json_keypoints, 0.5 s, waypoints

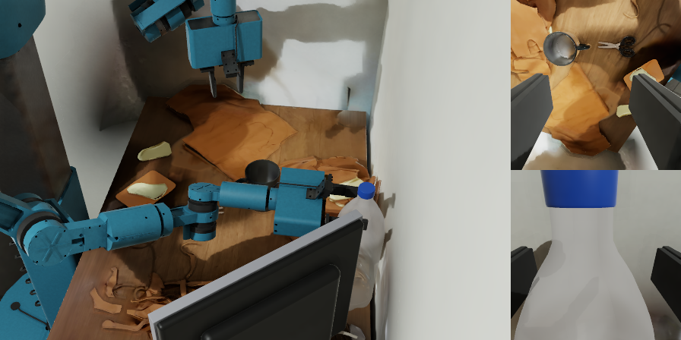R 720 -155 275, 100 -3 -1, -3 -100 0, 72. L 441 71 367, 0 0 -100, -93 -37 0, 47. Camera 613 -959 1105, -8 73 -68, 99 11 0
{"right": {"points": [600.5, -151.9, 276.2, 721.7, -108.9, 274.8, 719.3, -200.9, 275.2]}, "left": {"points": [440.4, 70.7, 486.9, 409.5, 58.1, 366.9, 472.0, 83.3, 367.0]}}

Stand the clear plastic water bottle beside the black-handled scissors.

{"right": {"points": [611.2, -152.8, 281.4, 732.0, -108.9, 280.0, 730.4, -200.8, 280.0]}, "left": {"points": [440.4, 70.7, 486.8, 409.4, 58.1, 366.7, 471.9, 83.3, 366.9]}}
